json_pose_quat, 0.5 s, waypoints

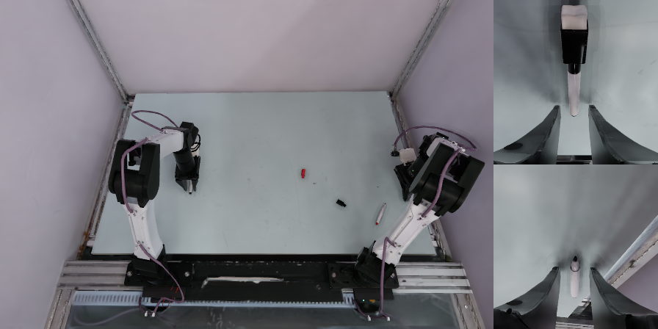R 268 -520 13, -1 1 -100, 25 -97 -1, 31. L 305 245 17, -4 0 -100, 0 -100 0, 26. Camera -178 5 974, 51 3 -86, 1 -100 -3
{"right": {"position": [0.268, -0.520, 0.013], "rotation": [0.004, -0.992, -0.127, 0.004], "gripper": 0.031}, "left": {"position": [0.305, 0.245, 0.017], "rotation": [0.000, 1.000, 0.001, -0.020], "gripper": 0.026}}

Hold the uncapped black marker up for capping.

{"right": {"position": [0.264, -0.520, 0.007], "rotation": [0.003, -0.992, -0.124, 0.004], "gripper": 0.000}, "left": {"position": [0.307, 0.244, 0.019], "rotation": [0.000, 1.000, -0.001, -0.015], "gripper": 0.027}}
